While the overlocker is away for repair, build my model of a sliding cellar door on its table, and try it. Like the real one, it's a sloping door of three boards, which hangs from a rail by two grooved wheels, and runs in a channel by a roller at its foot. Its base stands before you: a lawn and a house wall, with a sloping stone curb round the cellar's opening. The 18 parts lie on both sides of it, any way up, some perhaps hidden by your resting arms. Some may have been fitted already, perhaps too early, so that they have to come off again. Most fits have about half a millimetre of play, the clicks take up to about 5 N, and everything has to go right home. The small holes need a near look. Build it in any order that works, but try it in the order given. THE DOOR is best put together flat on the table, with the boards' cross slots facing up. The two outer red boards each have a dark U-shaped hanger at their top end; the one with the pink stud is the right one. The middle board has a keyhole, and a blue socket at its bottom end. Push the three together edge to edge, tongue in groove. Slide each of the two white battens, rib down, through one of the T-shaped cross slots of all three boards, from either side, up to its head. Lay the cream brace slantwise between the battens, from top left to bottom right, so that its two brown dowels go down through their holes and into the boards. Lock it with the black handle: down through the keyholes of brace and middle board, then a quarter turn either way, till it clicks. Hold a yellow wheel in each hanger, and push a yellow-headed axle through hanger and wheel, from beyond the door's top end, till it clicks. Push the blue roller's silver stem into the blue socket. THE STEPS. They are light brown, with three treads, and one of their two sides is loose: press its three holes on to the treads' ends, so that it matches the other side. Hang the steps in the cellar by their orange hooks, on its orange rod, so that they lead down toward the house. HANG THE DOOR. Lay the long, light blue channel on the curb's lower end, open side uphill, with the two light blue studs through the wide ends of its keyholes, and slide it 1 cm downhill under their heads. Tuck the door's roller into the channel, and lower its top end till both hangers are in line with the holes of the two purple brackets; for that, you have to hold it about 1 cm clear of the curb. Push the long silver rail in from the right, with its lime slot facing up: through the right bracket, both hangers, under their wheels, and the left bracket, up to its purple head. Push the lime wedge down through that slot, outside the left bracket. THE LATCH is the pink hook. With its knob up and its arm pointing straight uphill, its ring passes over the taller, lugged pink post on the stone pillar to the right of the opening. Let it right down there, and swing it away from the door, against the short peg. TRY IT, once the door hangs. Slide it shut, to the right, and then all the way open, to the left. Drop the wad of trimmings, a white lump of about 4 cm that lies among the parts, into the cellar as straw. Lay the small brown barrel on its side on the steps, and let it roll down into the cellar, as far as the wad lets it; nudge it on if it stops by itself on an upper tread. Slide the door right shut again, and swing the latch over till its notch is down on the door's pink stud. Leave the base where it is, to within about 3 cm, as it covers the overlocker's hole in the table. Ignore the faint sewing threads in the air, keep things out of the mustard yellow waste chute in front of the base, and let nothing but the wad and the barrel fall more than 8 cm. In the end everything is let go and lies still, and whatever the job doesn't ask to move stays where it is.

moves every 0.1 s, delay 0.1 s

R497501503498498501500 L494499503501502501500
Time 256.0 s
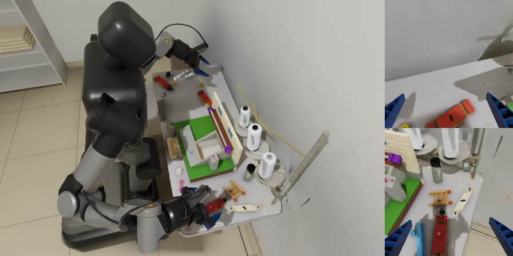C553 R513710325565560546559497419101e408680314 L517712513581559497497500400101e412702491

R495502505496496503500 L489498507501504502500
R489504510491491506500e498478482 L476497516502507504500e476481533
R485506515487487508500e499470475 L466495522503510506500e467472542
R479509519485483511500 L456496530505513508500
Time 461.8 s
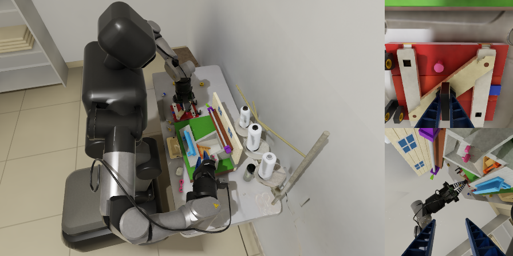C553 R505716378500529596451584474039e452663294 L481761484502600500402502478009e438664523

L499501500500537500492
L499501500500547500492
L499500500500548500492
L499500500500548500492
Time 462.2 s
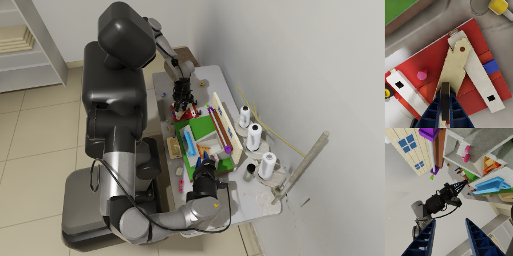C553 R505716378500529596451584474039e452663294 L481761484501600498409502542009e439661524

L499500501500549500492
L499500501500549500492
L499500501500542500492e498497502
L499500501500535500492e498499501
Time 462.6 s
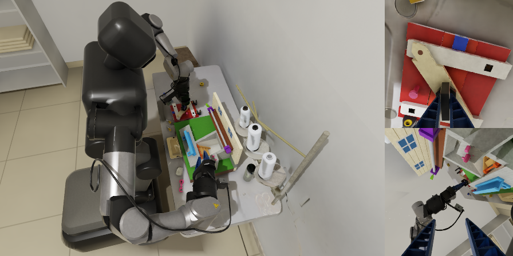C553 R505716378500529596451584474039e452663294 L481761484500600498461502592009e440658525

L499501500500517500492
hold
hold
hold
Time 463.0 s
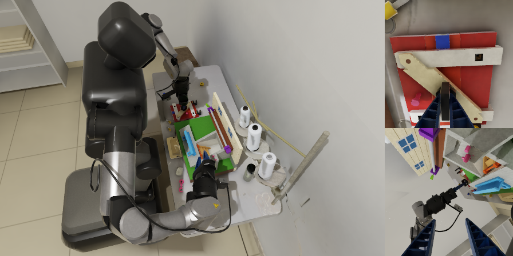C553 R505716378500529596451584474039e452663294 L480761484500600498475502597009e440657525

L499496500
L499491501500501500492
L500486503500507500492
L501483505500512499492
L501486508500519499492
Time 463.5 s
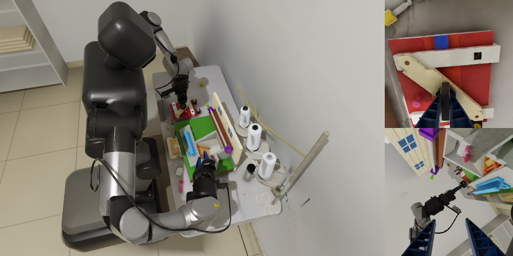C553 R505716378500529596451584474039e452663294 L479757486499600498485502599009e439654526

L500490511500525499492
L498493512501527499492
L497495513501528500492
L498496512500528500492
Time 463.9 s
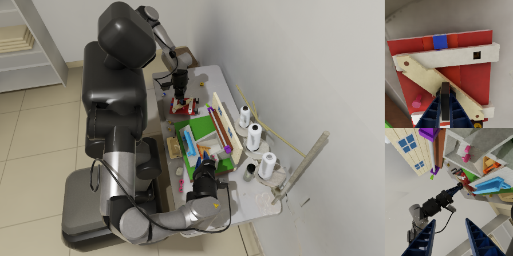C553 R505716378500529596451584474039e452663294 L478754490499600499526501596009e436648528

L499496514500528500492
L498496514500528500492
L498496514500528500492e490494503
L498496514500528500492e490495503
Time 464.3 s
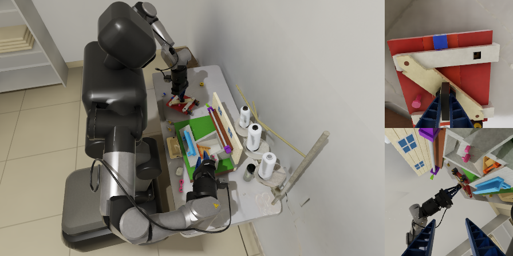C553 R505716378500529596451584474039e452663294 L477753496498600499566502575009e434644529

L497496514500527500492
L498496514500527500492
L498496514500528500492
L499498513500527500492
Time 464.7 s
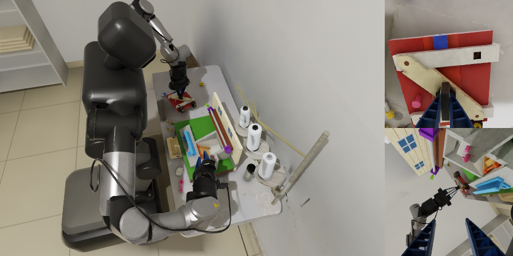C553 R505716378500529596451584474039e452663294 L475751501497600500592502539009e431642530

L499500512500525500492
L499505509500519500492
L500510508500514500492
L500512504500508500492
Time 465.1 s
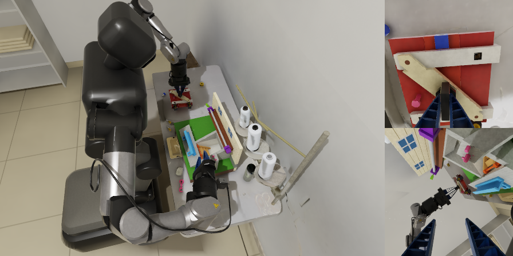C553 R505716378500529596451584474039e452663294 L475753506497600501600502509009e430642530

L500512501
L500507499
L500502499
hold
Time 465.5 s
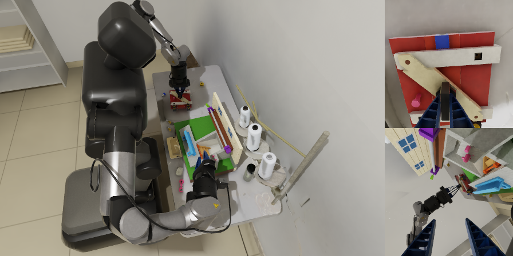C553 R505716378500529596451584474039e452663294 L474756506497600501600503508009e431643530

hold
L501504499500501498492
L501507499
L498507498500501499492
L499506499500501498492
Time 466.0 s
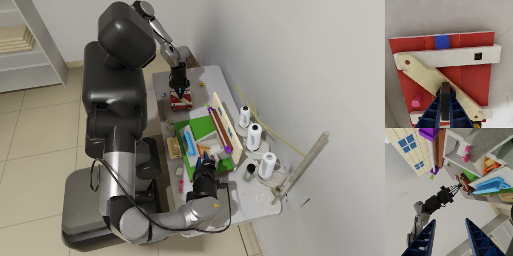C553 R505716378500529596451584474039e452663294 L475758506500600502600500507009e431644530

L499506499
L499504499500500499492
L500504500
L499504499
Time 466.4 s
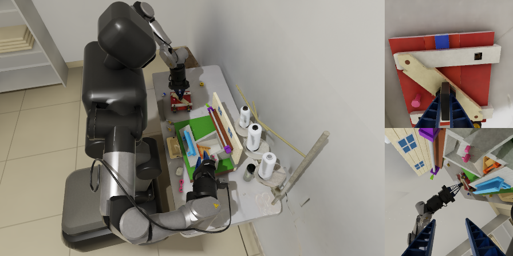C553 R505716378500529596451584474039e452663294 L475760506502600502600498506009e430645530

L499503499
hold
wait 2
L501500500500500500514
L501500500500500500508
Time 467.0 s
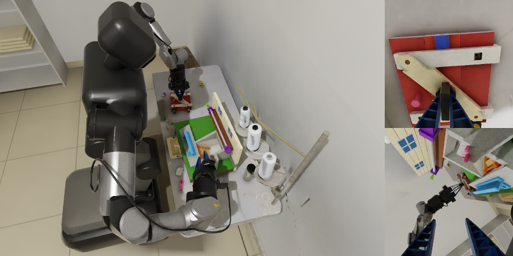C553 R505716378500529596451584474039e452663294 L474761506502600502600498506012e430646530

hold
hold
hold
hold
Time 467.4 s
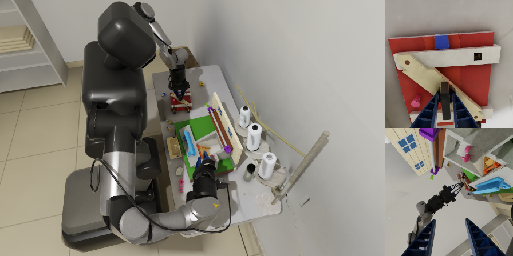C553 R505716378500529596451584474039e452663294 L474761506502600502600498506017e430645530

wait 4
R498501504499498497490 L500495500
R496503509498496494490 L500489500
R491506518497492487494 L499479501501499500500
R488509525495490482500 L499472502501498500500
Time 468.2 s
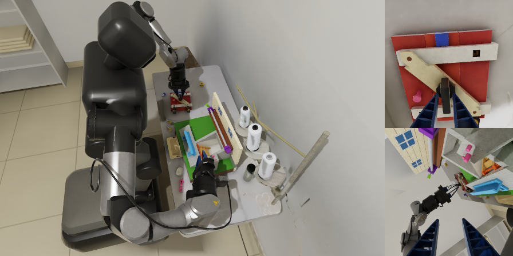C553 R503718381498533594463587468029e453664294 L474757505501600502600499507017e429643531

R485510532495487479500 L499474504501492499500
R483511535495484477500 L499479507502486498500
R483511536496483477500 L496491510503479498526
R483510536496482477500 L496499513504474497526
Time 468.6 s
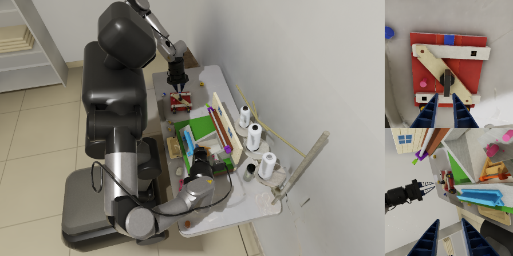C553 R497724394490543590501590457029e456667297 L474749508503600505596496528029e426638531

R483510537496482477500 L493504514504473497514
R482510537497481477500 L493505514504472497500
R482510537498480478500 L492505514504472496500
R483510537498479478500 L493505514504472495500
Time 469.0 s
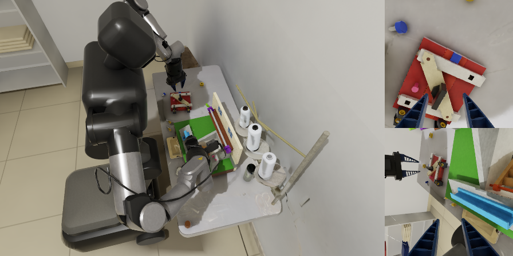C553 R490730408483554583542580457029e463673302 L472750513505599512575488565042e424638532

R483509537499479479500e519523525 L493505514504472495500
R482509537500478480500e518524528 L493505514504473494500
R482510537500477481500 L493505513503473494500
R482510537500477481500 L492506512503473494500
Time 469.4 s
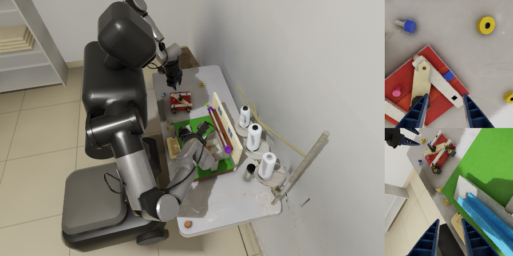C553 R482735422475562575575561475029e471681313 L470752520507598520539479590042e422640532

R483512536500477481500 L494506513503473492500
R483514535500476482500 L493506512502473492500
R484517533501475483500 L493505512502473492500
R485520532502475484500 L494505513503473491500e491512500
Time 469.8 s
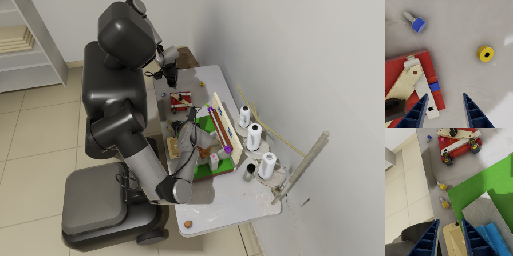C553 R476742436469569565593537506029e479687328 L468754525509596528495473596042e420643532

R485523530501475485500e511513544 L494506514503473491500e490513500
R485523529501475485500e508511545 L492507513502473490500
R485523530503474487500 L493506513502474489500
R486524529503474487500 L493506513501474489500
